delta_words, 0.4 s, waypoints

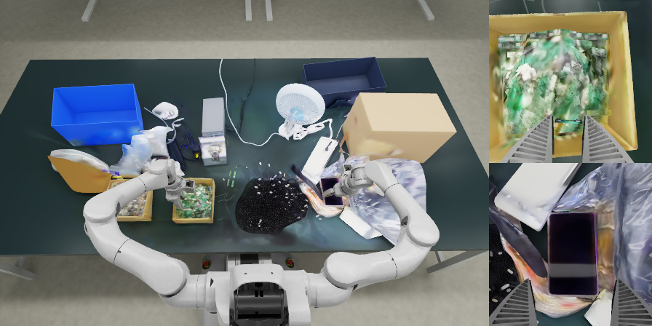R 455 1310 624, 1 98 21, 100 -1 1, 115. L -298 1336 596, 3 100 0, -3 0 -100, 42. Camera 1401, 0 85 53, 100 -1 0

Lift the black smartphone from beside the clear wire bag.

R right 8 down 12 near 2 tipaway 0 open 1 L down 3 near 1 tipaway 0 open 6
